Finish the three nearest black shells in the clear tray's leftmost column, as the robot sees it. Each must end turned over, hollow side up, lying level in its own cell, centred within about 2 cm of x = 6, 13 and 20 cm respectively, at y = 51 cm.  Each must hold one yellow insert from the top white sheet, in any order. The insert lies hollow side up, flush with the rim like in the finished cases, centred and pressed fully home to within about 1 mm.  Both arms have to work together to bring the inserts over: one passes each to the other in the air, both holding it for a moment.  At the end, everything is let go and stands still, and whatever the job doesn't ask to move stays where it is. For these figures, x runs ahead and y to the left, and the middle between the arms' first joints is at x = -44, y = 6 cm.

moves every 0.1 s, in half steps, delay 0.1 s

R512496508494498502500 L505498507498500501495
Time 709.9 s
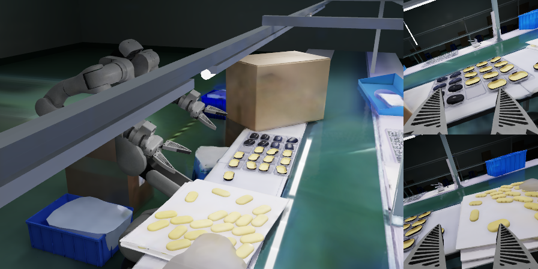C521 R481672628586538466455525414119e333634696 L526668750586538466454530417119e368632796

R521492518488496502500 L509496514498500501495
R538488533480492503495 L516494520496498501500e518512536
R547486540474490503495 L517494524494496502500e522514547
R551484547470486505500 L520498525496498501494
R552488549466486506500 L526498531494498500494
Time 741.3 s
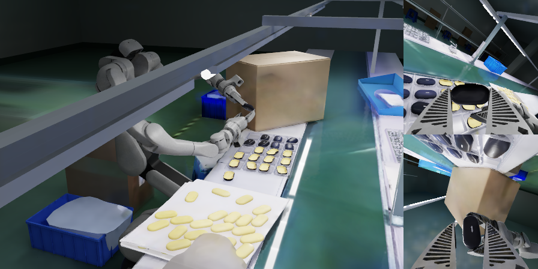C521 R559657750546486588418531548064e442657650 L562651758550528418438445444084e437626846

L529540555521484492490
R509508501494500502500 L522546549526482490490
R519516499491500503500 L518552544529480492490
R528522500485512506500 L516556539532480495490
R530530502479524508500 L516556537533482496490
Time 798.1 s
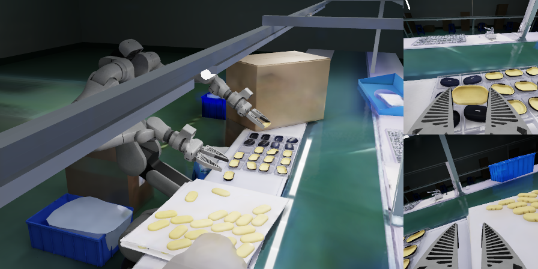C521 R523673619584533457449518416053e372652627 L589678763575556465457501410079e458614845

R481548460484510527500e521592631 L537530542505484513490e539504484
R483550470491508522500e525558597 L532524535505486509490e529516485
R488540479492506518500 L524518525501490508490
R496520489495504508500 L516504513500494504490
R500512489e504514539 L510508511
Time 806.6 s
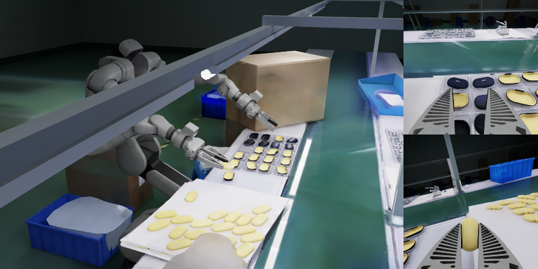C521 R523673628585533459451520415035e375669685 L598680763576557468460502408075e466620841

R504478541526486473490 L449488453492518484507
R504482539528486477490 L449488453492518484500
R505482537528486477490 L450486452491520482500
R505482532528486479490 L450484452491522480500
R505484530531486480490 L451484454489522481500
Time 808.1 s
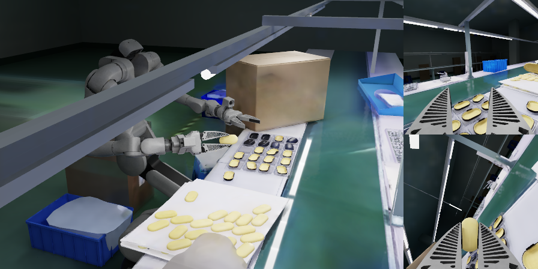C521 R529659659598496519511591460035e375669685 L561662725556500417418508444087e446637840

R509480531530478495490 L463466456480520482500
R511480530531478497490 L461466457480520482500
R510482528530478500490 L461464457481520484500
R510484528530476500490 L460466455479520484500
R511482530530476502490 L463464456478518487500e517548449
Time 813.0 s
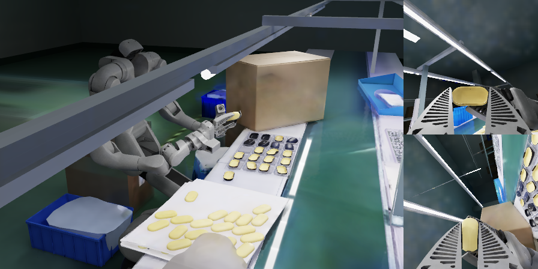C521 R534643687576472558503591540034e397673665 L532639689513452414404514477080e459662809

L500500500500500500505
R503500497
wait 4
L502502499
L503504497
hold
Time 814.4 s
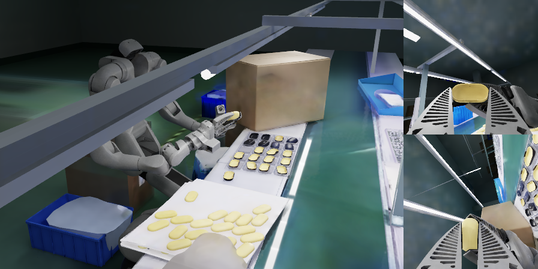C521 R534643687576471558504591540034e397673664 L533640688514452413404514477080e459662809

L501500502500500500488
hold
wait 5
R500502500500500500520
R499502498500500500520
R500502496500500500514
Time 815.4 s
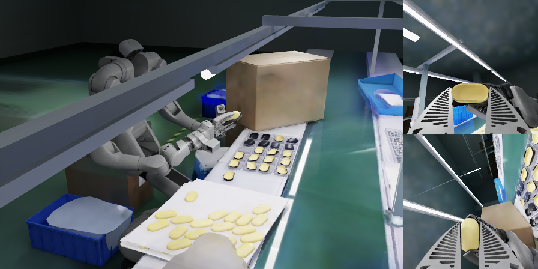C521 R534643687576471558503591541045e398673664 L533640688514452413404514477080e459662809

R503502490
R501508474497502497500 L500498513
R498510460496504495500 L498496524
R490518450487512494500 L499500539
R481522443479518491500 L505506547
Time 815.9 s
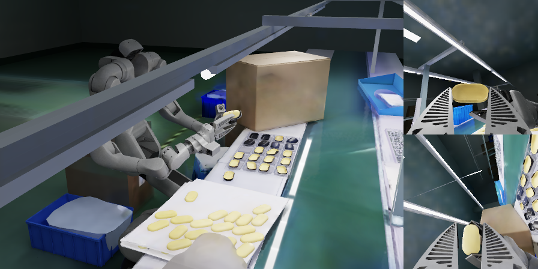C521 R535645680577472557507593537053e398673662 L533639692514452413404514477079e459661811

R472522448475520490500 L511514553507496502490
R470522453472522493500e450498503 L516522556512490504490
R469520456470522494500e442496504 L518526555515488507490
R471524451469522497500 L517528553518488508490
R473522455470522498506 L517532551520486508490
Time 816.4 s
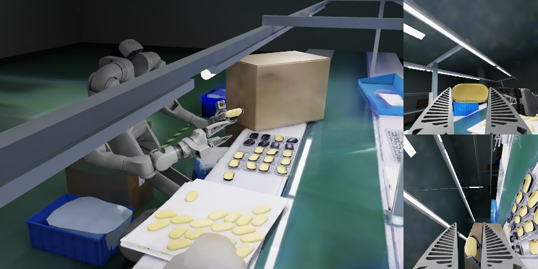C521 R529651664586480546519598506053e388672664 L539642708523460411406514470079e453654823

R471520457470522498506 L516536549521486509490
R471520457470520498500 L515538548521484511490
R472520459468520501500 L517540547522484513490
R472518459468520501507 L515542546523484515490
R470516460468520501507 L517542547523482515490
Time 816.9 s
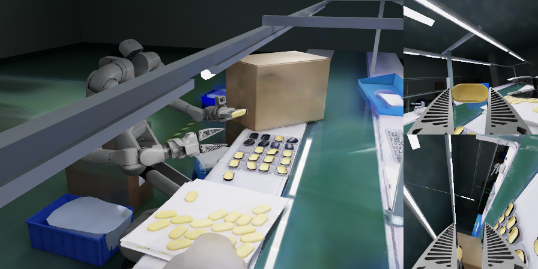C521 R522655653594491534518595474061e377670668 L546648722540478411411512456079e444642836

R470518460467520504500 L515546546523482517490e454452536
R471518462467518504500 L515548546523480517490e454452532
R471518462466518506500 L517548545522480520490
R472520459466518506500 L517546545523480521490
R470520460467516508506 L517546545521478522490
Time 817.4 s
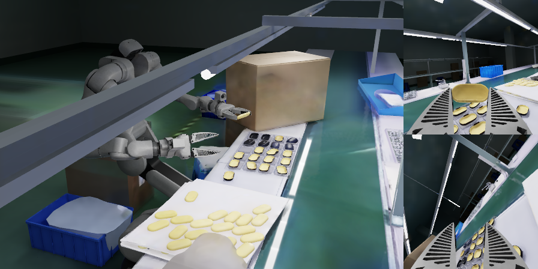C521 R517659644598502520510584446064e368667673 L553655734557498418418510443079e435630844

R470518460467516508506 L515548546519478523490
R470522460466516511500 L517546547517478524490
R468522459466514512500 L519544546517478524490
R467522457467514514507 L519544546517478524490
R467524457467514514507 L519544546515478524490
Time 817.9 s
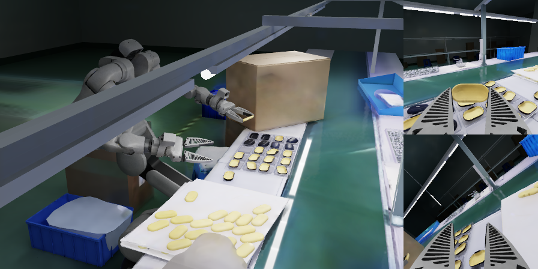C521 R510664633599514504494563422071e358663676 L560663748571522433431506428079e430620849

R467524457466512517500 L521540546515480522490
R466526455466512517500 L523536545515480522490
R464526454466510519507 L525534544513480523490
R462528454469510520507 L527532543512480521490
R461534452470508522500 L529530545511480519490e533504496
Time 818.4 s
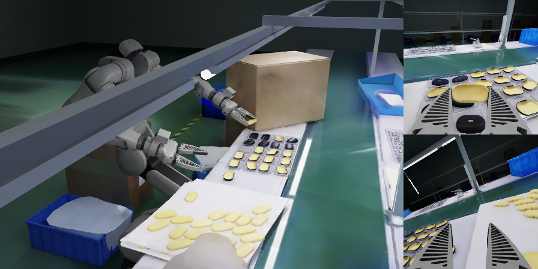C521 R502669621595527488478535409080e350658675 L567672761576544452446501416079e434615850

R461538452470506522500 L529530545509482518490e537504495
R461540452472506523500 L533530550508482516490
R459540453474506522500 L533532550508482516490
R463540458481504518500 L527534543507486514490
R469538467488502513500 L524528536506490511490
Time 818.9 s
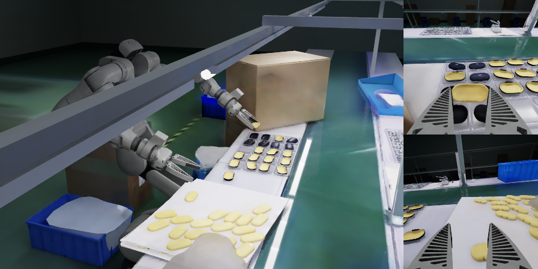C521 R492679608588540473469505405081e344653670 L575682773574560469461499408079e443614849

R474532471491502510500 L517526530503492509490
R486518486496500506500 L511516517502494506490
R490518491 L507516514
R490522491 L506518515
R490522491 L508516516
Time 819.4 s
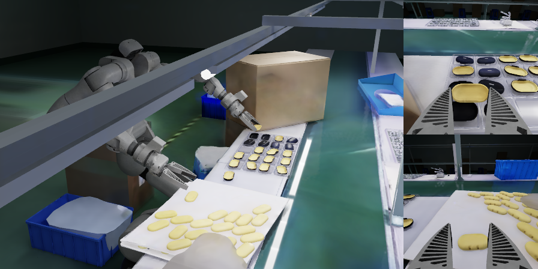C521 R488684603586542471468499405081e342651669 L578686778572563472465499406079e447613849

R494518496 L507514512
R495516498 L504514511
R495514498 L504510511
R495512498 L503510509
R496512500 L503512509
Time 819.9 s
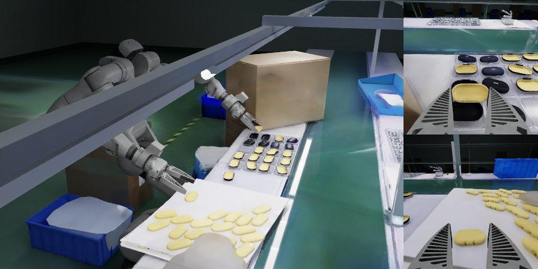C521 R487687601586542471468500405081e341651669 L579688780572563472465499406079e447613848

R496512500 L503512509
R496512500 L503508509
R496508501 L502506506
R497504503 L501504504
R497504503 L501502504
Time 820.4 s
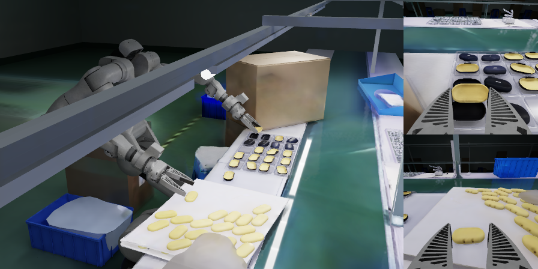C521 R487688601586542471468500405081e341650669 L580690781572563472465498406079e448614848

R498504501
hold
hold
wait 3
R501512504500498500500 L516498496503500501490
R504524505498494501500 L531492493
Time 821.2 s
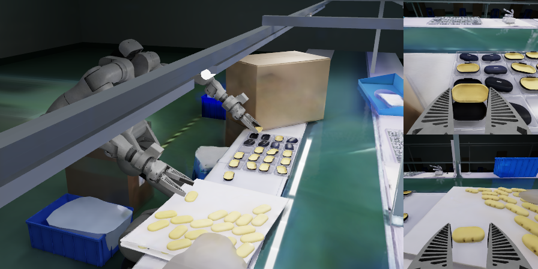C521 R487690601586542472469499405081e341650669 L581691781572564473465500406079e450613848

R503526503 L541492491
R501526502500496500500 L543500490501500502490
R502518499 L540502492
R501512497 L537502495
R502504499500500500478 L521512494e516520490
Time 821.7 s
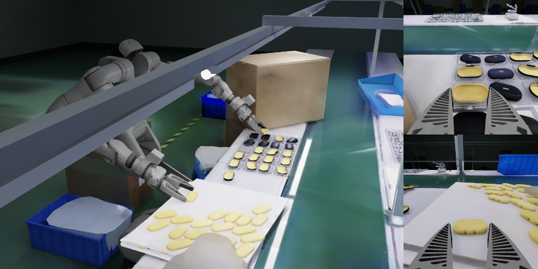C521 R487695602587543474472499404081e341650669 L588693780571566474465501406079e458611846

R502502499500500500478 L514514497e504530494
R502504499501500502491 L510510498
R502504499501500502492 L506506500
R499500498501500502492 L504500499500500500514
R499498498500502500492 L502498499500500500509
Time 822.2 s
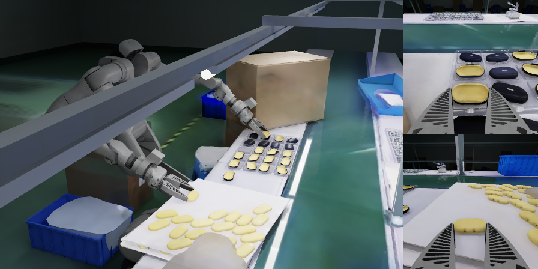C521 R487695602587542474472499404068e341650668 L591697779571565474465500406080e460614844

R499494498 L502498499500500500505e495520498
R500488500 Le493522498
R500484500 L499488496
R499484498 L498476494
R500482500 L497482497
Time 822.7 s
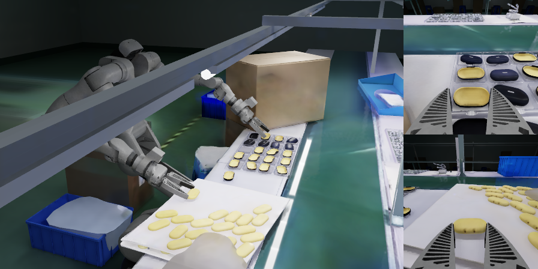C521 R488693603587542474472499404068e341650668 L592695780572565474465501406087e460616844

R501480502 L495492498
R501480504 L497500499499500498473
R501480504 L499506498498500494473
R502480506 L501510497499500496473
R502482506 L499514496500500500484
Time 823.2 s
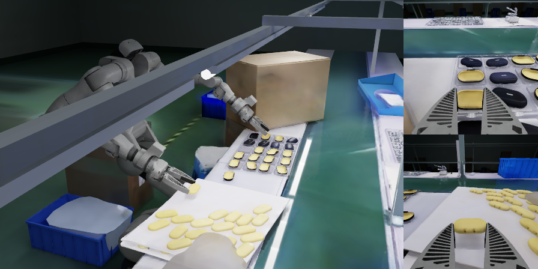C521 R489687605587542474472499404068e341650668 L591694779573563473465501406049e459616844

R501484504 L502514499500500500493
R501484504 L503516503
R501486504 L503514503e495520498
R503486503 L503510501e495518498
R503488501 L501510502
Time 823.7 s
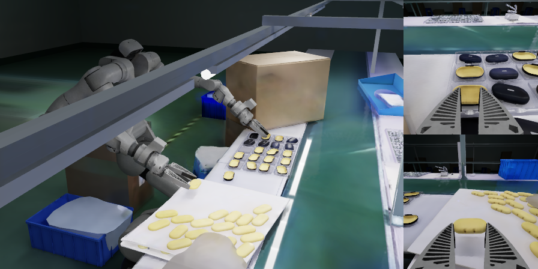C521 R490684607587543474472499404068e341650668 L591697779573563473465501406041e459618844

R503488501 L501512502
R503488501 L501508502
R502488499 L503504501
R503492497 L501504502
R502496495 L501504502
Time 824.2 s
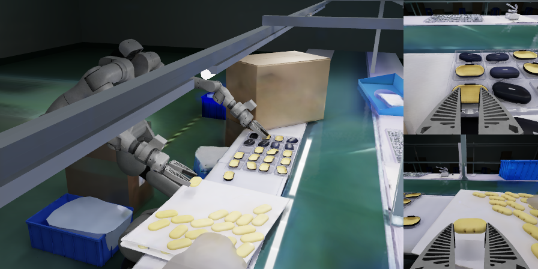C521 R490683608587543474472499404068e341650668 L591699779573563473465501406041e459619844

R500496496 L498496501
R500496496 L498488501
R500498496 L497480499
R501498497 L494476496
L492474495500500500518
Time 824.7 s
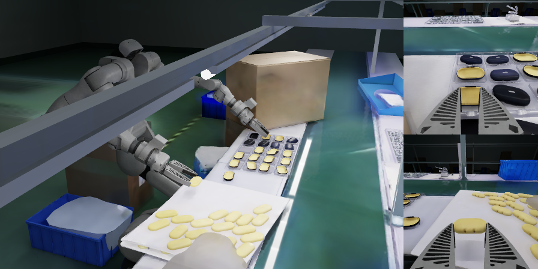C521 R490682608587543474472499404068e341650668 L592695779573563474465501406041e458618844

L490478495500500500518
L488484496499500503510
L490488495
L492490495500500500518
L492492496500500500518
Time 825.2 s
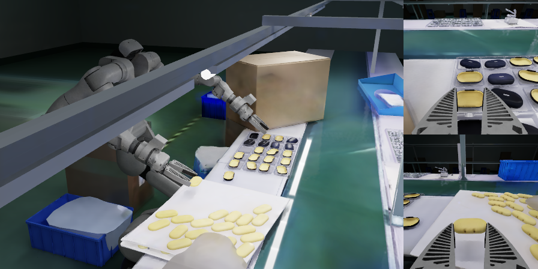C521 R490682607587543474472499404068e341650667 L591690779573563474465501406062e457617845

L492494496501500502509
L492494496
L492490496
L494490496
L494498496
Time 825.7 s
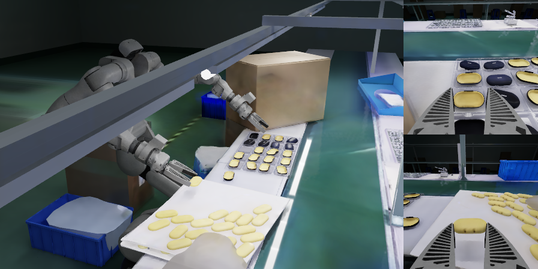C521 R490682607587543474472499404068e341650668 L590688778573563474465502406075e456617845

L495500498
hold
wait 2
R500518500
R500534500
R499540498
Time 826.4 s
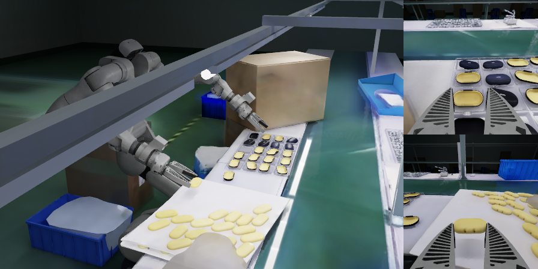C521 R490684607586543474471499404068e341650668 L589688778573563474465501406075e456617845

R498538501
R498530501
R499524503
R499522503
R499518503
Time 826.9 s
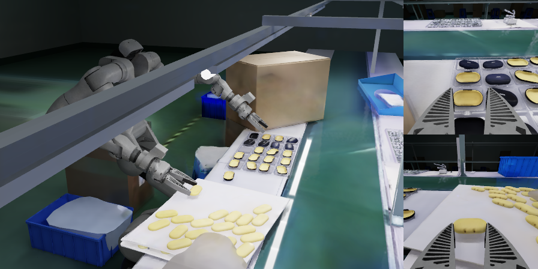C521 R490692607586543473471499404068e341650669 L589688778573563474465501406075e456617845

R499514503
R501512502
R501508502
R501502504500498500514
R501502504500498500513
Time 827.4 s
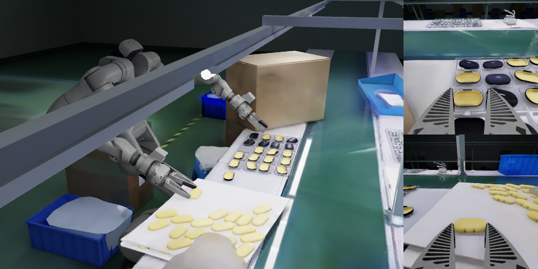C521 R490695607586543473471499404071e341650669 L589688778573563474465501406075e456617845

R501502502500498500509
hold
R504500500
R508500499
R509502497
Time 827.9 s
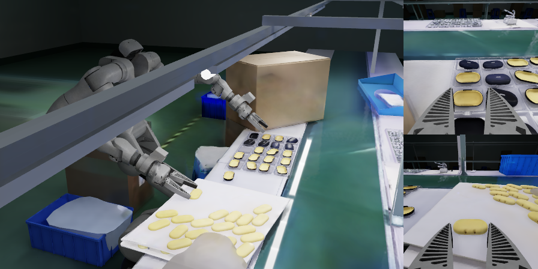C521 R491695607587543474472499404079e342651669 L589688778573563474465501406075e456617845

R506502498
R503504501
R501504502500500500480
R500502500500500500480
R499502498500502500491
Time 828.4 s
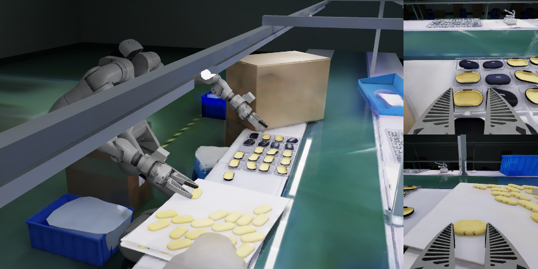C521 R492695607587542474472499404069e343652668 L589688778573563474465501406075e456617845

R499502498500502500491
R497502499500500500491
hold
hold
hold
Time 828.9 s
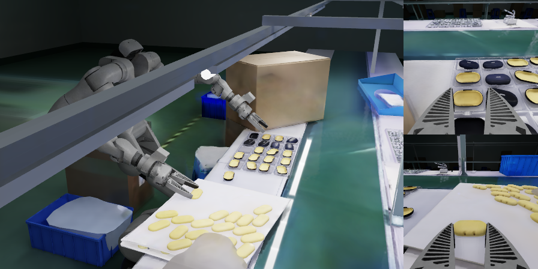C521 R492695607587542474472499404069e343652668 L589688778573563474465501406075e456617845

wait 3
R501492502 L494492489
R501484504 L486484480
R507474514 L476482464504514492500
R512468521 L469484456510526488500
R519466534501496497490 L460494455514530486500
R524466542502492495490 L463494456515532484500
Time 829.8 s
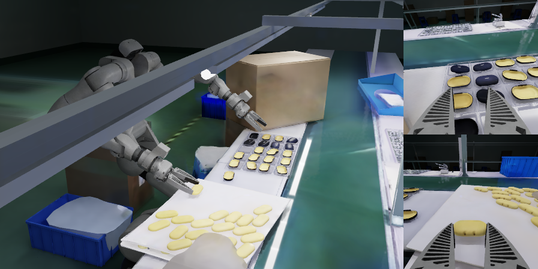C521 R493690611587542475473498404069e343652668 L583683769574559467453510412075e452616847

R531468548508488493490 L463496456515534482500
R534468551514484491490 L465498457513532483500
R533468550515482488490 L466498459513532483507
R533470548516482490490 L467496463513532483507
R533468548517482489490 L467498463512532481500
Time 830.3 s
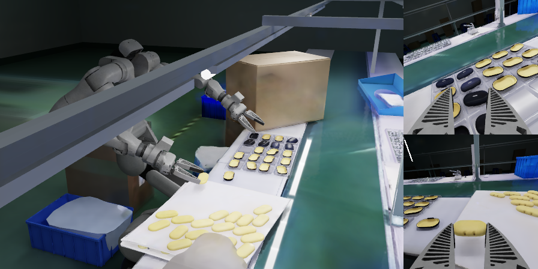C521 R499684622592539489485509402069e344653665 L576680760572552454435528429079e448613848

R533470550517480489490 L469498462511532479500
R533474548520480491490 L470498466511530479500
R533474548522480490490 L470500466511530479500
R530476547523478492490 L470500466511530479500
R530478547523478494490 L471498468511530479500
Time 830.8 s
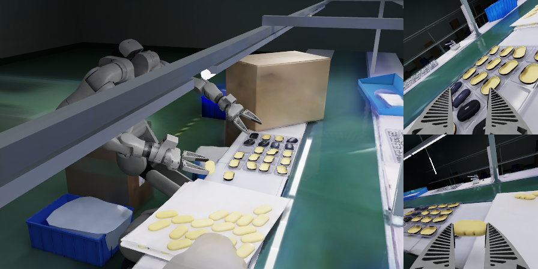C521 R507679636594530516506530405069e351656658 L569677749566543439426550455081e447610849

R529478543522478496490 L473496467511530477500
R529478545522476496490 L475494467510530475500
R527480545523476498490 L474492465508530476507
R527480543523478500490 L476488464507530474507
R527480543523476500490 L477486466507530472500
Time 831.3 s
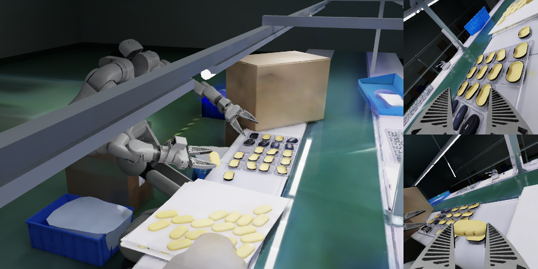C521 R512675646590524537523548415069e361660648 L563675742558536427430567476085e449610848

R527480543522476501490 L479484465507530472500
R527478539522476502490 L479486465506528470500e522520490
R526478542523476504490 L477486466506528470500e521526488
R527478539521478505490 L481478466502528470500
R525476540519478506490 L479480467502528470500
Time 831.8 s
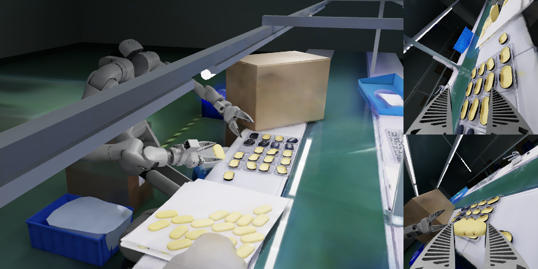C521 R518673658579516559536565434069e376662638 L556673733546526415445583496087e455613846

R525476538519476506490 L479482467501528468500e526530484
R526474537519476506490 L477482466501526468500e522542484
R528474536520476508490 L481474465496524467500
R526472537521476509490 L478478463496526467500
R528470536519478510490 L478480463496526467500
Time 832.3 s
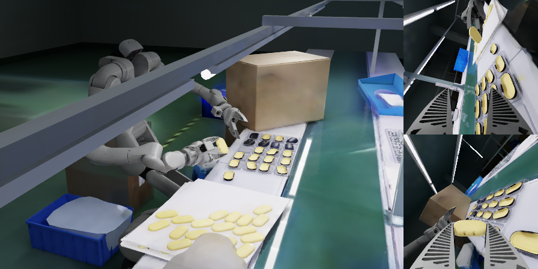C521 R523670670561509579542581458069e397661630 L547671723529515405473596507087e463622841

R529468538516478509490 L478476463495524468500
R529468543517476511490 L474478463493524469500
R529470543517476511490 L470480460493524469500
R530466542515478512490 L467480457491522469500
R530464542513478512490 L464480456489522470500
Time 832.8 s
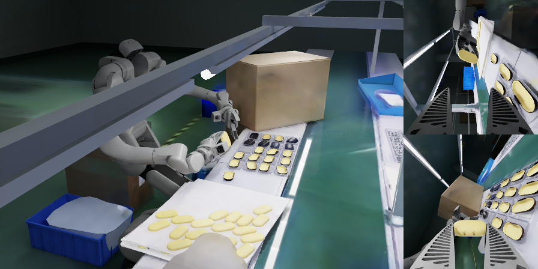C521 R528667682543503590537591480069e418656627 L540667714511504401504600505087e470630835

R522470526508486505490e556468486 L477490472494514483500e525500487
R521470518505490502490e541468483 L483486476495510487500e525488493
R521478511504492505490 L486488480496510482500
R521470516504492505490 L483490476496512484500
R514478520503492503490 L486490480496508489500
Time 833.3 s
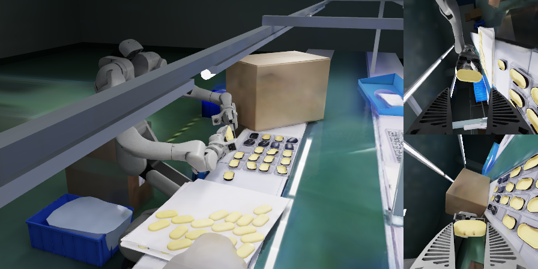C521 R531663688534500594532594489069e430651626 L534664708500497400518598498087e474632831

R511480517503494501490 L490492484497506491500
R509484512501498502490e512480485 L489498487497506492500e511492496
R504486511501498502490e503480480 L491498488500504494500e512490498
R510490498 L498500494502502493500
R511488502500500500490 L495502493
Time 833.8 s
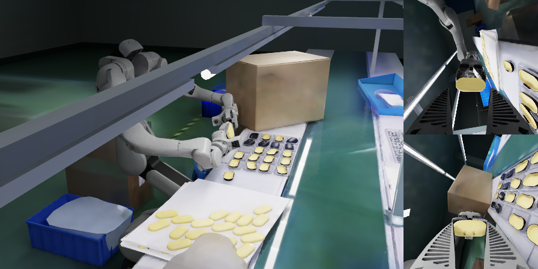C521 R533661691530499595530595492069e435648625 L532661704495494400524597493087e477633829

R508490505 L493502494500502496500
R503490509 L491502493499504496500
R503492509501498502490e503484486 L493502492
R502492506e503484486 L499504496
R510492492 L498508501
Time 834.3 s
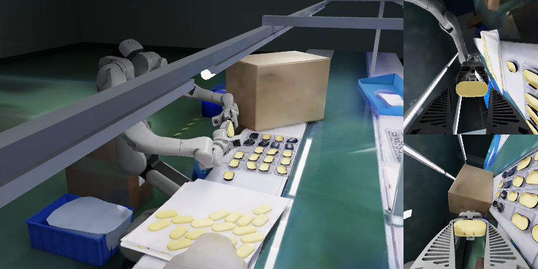C521 R533660693529499596527596493069e436646624 L531659702493493401527596491087e478633829

R508490497 L498508501
R506492498 L498508501
R504492499 L498508501
R502496499 L498506501
L498504501
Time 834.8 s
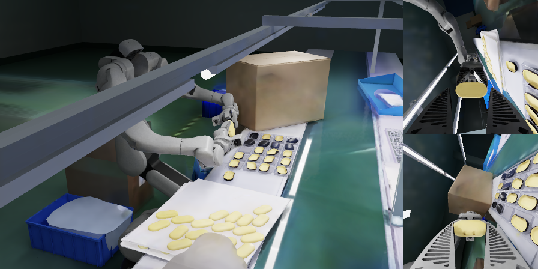C521 R534659692529499596528596493068e436645623 L531660702493493400527596491087e478633828

hold
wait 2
L500500487502502499500
L501500478
L502494482
L503492484500502500500
